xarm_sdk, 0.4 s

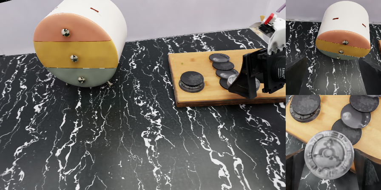R 340 -278 81, 79 40 -47, 42 -91 -7, 77. L 331 230 343, 98 -6 -18, -3 -99 13, 89. Camera -49 4 433, 73 -3 -68, -10 -99 -6
right.set_servo_cartesian([340.5, -278.1, 81.2, -172.0, -61.7, 17.7])
right.set_gripper_position(739)
left.set_servo_cartesian([331.0, 229.9, 343.1, 143.5, -77.0, 33.9])
left.set_gripper_position(850)

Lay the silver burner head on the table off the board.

right.set_servo_cartesian([256.9, -182.1, 91.8, -177.4, -67.8, 60.5])
right.set_gripper_position(573)
left.set_servo_cartesian([331.0, 229.9, 343.3, 143.4, -77.1, 34.0])
